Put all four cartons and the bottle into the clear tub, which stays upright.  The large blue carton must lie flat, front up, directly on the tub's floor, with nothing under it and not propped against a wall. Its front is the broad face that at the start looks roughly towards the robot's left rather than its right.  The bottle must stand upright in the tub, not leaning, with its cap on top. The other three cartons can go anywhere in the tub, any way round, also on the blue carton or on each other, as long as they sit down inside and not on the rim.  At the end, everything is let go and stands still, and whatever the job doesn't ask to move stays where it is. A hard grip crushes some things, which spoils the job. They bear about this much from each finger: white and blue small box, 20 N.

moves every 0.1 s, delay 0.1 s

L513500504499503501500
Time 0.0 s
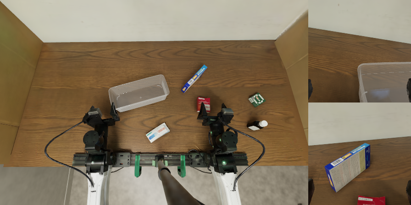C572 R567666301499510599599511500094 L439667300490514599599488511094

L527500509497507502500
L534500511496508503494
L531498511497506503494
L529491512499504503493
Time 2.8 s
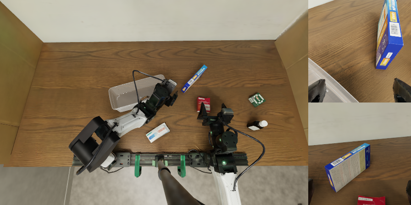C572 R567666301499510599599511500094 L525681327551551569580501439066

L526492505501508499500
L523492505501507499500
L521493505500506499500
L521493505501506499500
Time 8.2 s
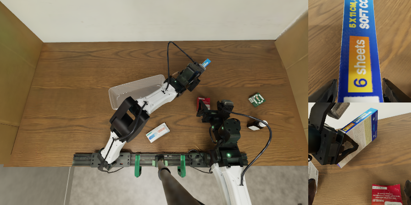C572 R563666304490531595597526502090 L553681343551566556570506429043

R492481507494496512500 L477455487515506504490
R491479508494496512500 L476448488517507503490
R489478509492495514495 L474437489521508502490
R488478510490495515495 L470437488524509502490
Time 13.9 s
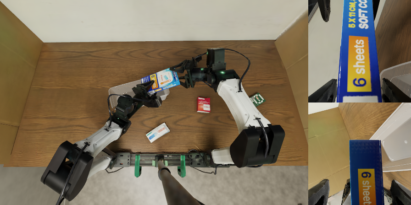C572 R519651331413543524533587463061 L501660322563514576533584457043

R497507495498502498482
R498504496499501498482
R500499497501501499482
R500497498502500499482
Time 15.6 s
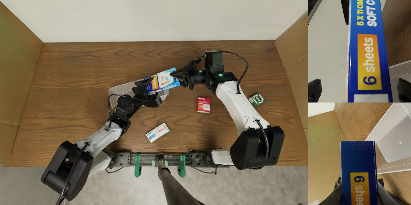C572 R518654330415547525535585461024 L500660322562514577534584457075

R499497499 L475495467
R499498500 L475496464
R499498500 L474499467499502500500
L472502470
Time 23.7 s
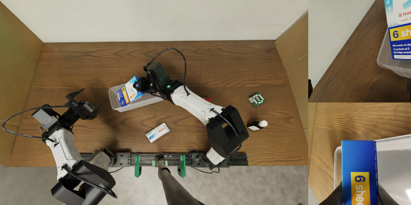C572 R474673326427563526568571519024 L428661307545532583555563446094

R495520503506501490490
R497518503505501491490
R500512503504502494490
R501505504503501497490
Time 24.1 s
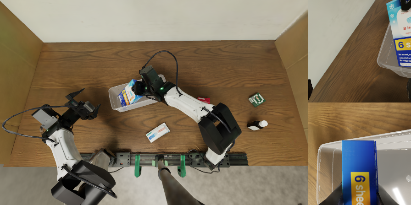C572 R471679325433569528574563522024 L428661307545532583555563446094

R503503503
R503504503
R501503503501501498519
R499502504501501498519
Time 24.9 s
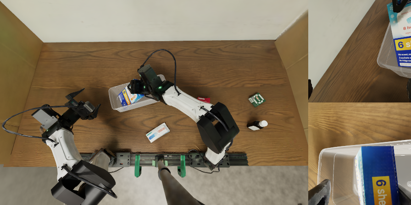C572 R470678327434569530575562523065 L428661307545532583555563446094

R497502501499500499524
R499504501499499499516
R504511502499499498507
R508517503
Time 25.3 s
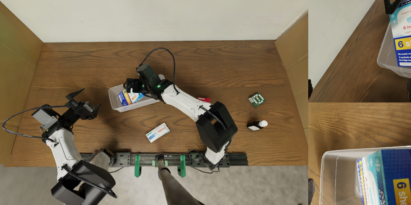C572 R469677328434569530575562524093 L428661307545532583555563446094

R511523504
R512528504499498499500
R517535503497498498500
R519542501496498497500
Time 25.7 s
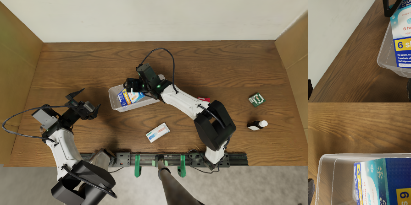C572 R469679330433567531574561527093 L428661307545532583555563446094

R517543499496498498500
R515542497496497498500
R515539495496498498500
R515537494496498498500
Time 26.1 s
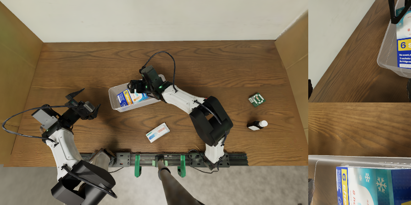C572 R472688332433568531574561528093 L428661307545532583555563446094

R518529495496498499500
R520523496496498499500
R518518496496499499500
R517515495497499498500
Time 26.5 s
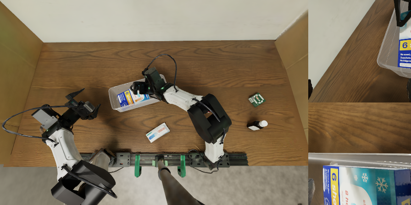C572 R475694333434568530575560528093 L428661307545532583555563446094

R516514494497499497500
R517513495497499496500
R516512495497499497500
R516511496498499494500
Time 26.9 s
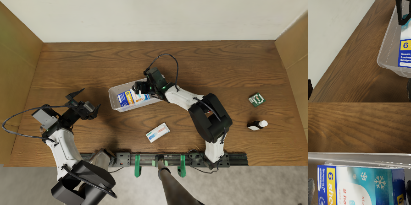C572 R477695333435569530576559528093 L428661307545532583555563446094

R517510496499500492500
R516508498500500492500
R513503501502501495500
R510500502501501497500
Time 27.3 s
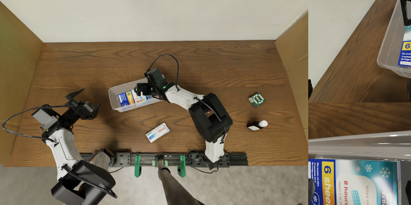C572 R480698332439574528579555529093 L428661307545532583555563446094

R508499501
R508499501
R507498501
R507498501
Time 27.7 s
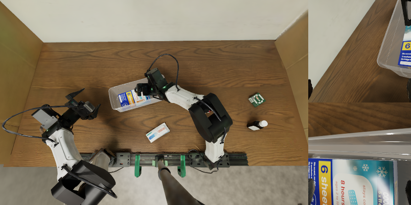C572 R480698332440575528579553529093 L428661307545532583555563446094

R507498501
R506497501
R504497500
R502497499
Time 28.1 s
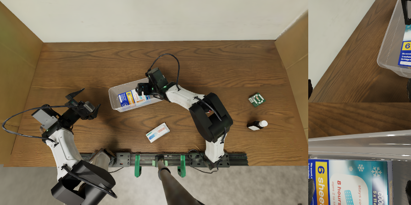C572 R482698333441575529580553528093 L428661307545532583555563446094

R501497498
R501498498
R501500498
R501503498
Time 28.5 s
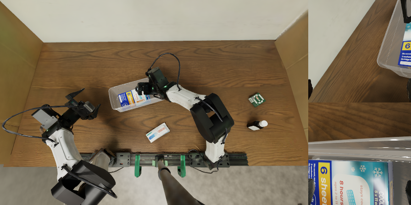C572 R482697333440574530580553529093 L428661307545532583555563446094

R501504498
R501503498
R500502499
hold
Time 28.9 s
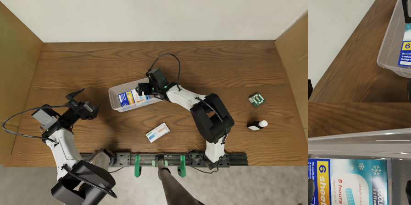C572 R482697332440575529580553528093 L428661307545532583555563446094

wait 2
R506487498 L508503497497499501500
R512473496 L515505493494499503500
R516459496 L521507490491498504500
R511462500504500502500 L519509491493499503500
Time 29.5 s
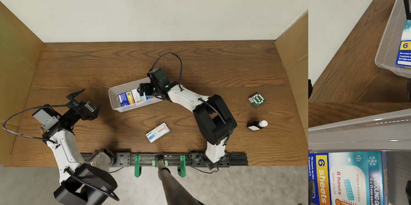C572 R485694331442577528582552526093 L430661306544536583555562444094

R510464499503499502500 L518514490491498502500
R512468495 L521518488489498501500
R515462495 L524517487488498502500
R508462500503498504500 L518514490491498502500
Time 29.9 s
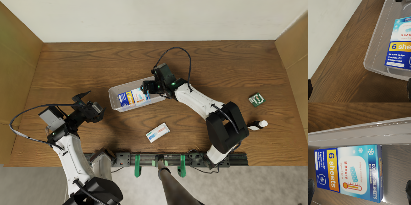C572 R491684329444578528583550525093 L436662303542543580553560440094

R504455503504497504500 L517516490490497502500
R503452503503496502500 L520519488488497502500
R504448504504496501500 L523519486487497503500
R513456506506496501500 L526520484486496504496
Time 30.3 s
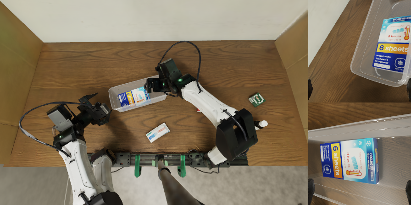C572 R496675327446580526584549525093 L443664301540551576551556435094

R524469505505495500500 L528523482484494504500
R533482503503495499500 L529524481482493505500
R534487502503494499500 L526525482481491506500
R533488500504493499500 L523525483481489506500
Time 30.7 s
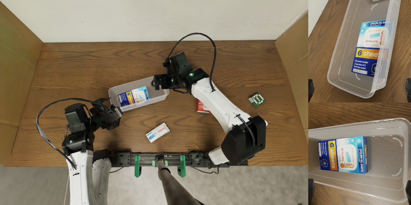C572 R507668327448581527585545526093 L456667295540563566545549426091

R533490497504493499500 L520522484482487507500
R534494496502493498500 L519518485483486508500
R535499494501493498500 L520514488485486508500
R535500495501493498500 L520510491487486508495
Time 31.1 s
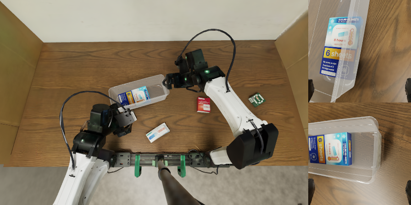C572 R523665327452583527586541529093 L469675286533580549543534416091

R536499495501492498500 L521509491488486508495
R535498495501492498500 L523508491489487507500
R535498497502492498500 L526506491490488506500
R534495498503492498500 L527507491489489506500
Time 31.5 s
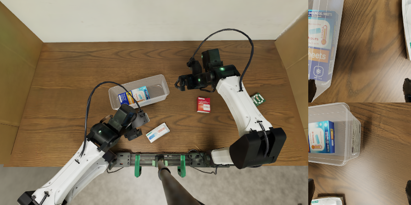C572 R536666325455586523588538530093 L478679281524590536544523413086

R534493499504492498500 L529506490490490505500
R534491501505492498500 L531507489489491505500
R534489504506492498500 L532507487489492505500
R535488505506493498500 L534507487489492504495
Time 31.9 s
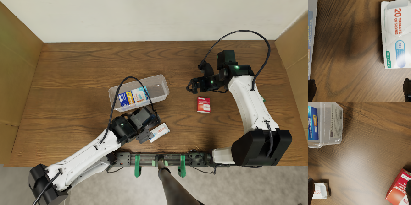C572 R550667322458589520588534532093 L488682276515596523547514413086

R535490505505493498500 L534508486488493504495
R536493505504493498500 L535509484487494504500
R537496506504492498500 L536509482486495503500
R538501507503492497500 L525506486491497501500
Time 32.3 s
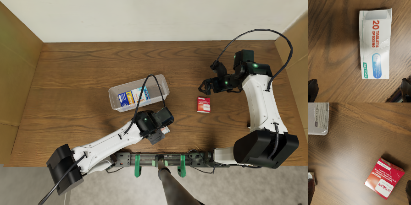C572 R564664321461590521589530535093 L499685272506599510551505414082

R538505507502493497500 L514502491495498500500
R539506506502493497500 L505499495
R541507505501493496500 L504499497
R542507505501493496500 L502500497
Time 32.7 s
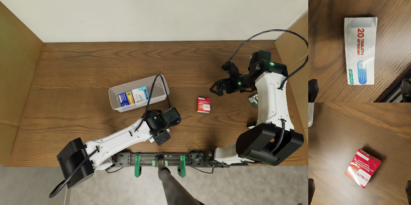C572 R577665320464591521588526539093 L504686271506600504554500416082

R542509505501493495500 L502500497
R542510505501494495500 L502500498
R542511504500494495500
R543512504500494496500
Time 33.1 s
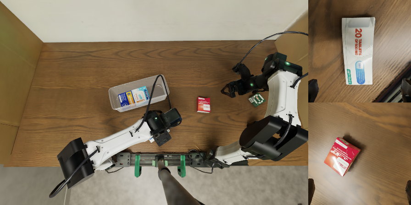C572 R591667320468593521588521542093 L504686270506600504553500415082

R543514503500494496500
R543515503500494496500
R542516503500494496500
R542516503500494495500
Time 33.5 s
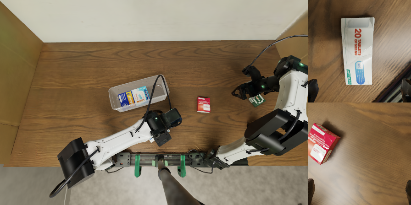C572 R605670319473594520588516544093 L505686270506600504553500415082

R542518502499495496500
R543518502499495496500
R543520502499495496500
R543521501499495496500
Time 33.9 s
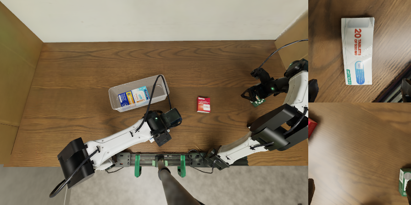C572 R620674318478596519587511547093 L505686270506600504553500415082

R543521501499495496500
R543521502500495496500
R543521502500495496500
R540521501499495496500
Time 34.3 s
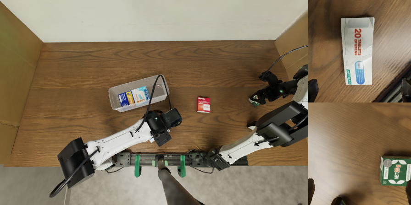C572 R632678317482597518586507550093 L505686270506600504553500415082

R536520502499496497500
R530518502499496498500
R520515503
R516514503
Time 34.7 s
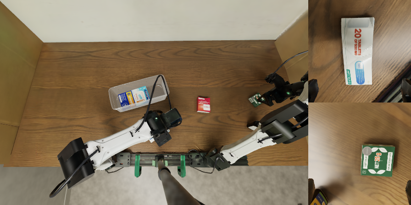C572 R643682316486597517585503552093 L505686270506600504553500415082

R514514503499498500500
R515515503
R514515502
R514514502500499501500
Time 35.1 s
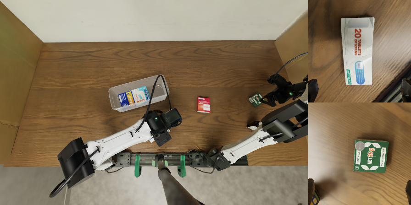C572 R647683316487598517584502554093 L505686270506600504553500415082

R512514502
R511514502499499501500
R511515503
R508514503
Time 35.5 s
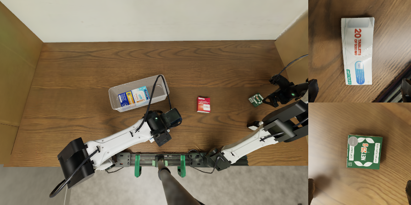C572 R650684316489598517584500555093 L505686270506600504553500415082

R506513502
R504512502
R503512503
R503512503
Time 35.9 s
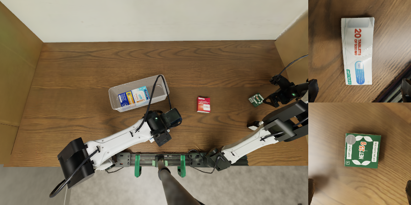C572 R651684316489598517584500555093 L505686270506600504553500415082

R503512503
R502510502
R501506501
hold
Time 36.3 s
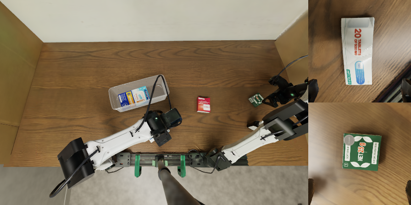C572 R651687316487598515584502555093 L505686270506600504553500415082

hold
hold
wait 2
L499514500
L499527501500499499500
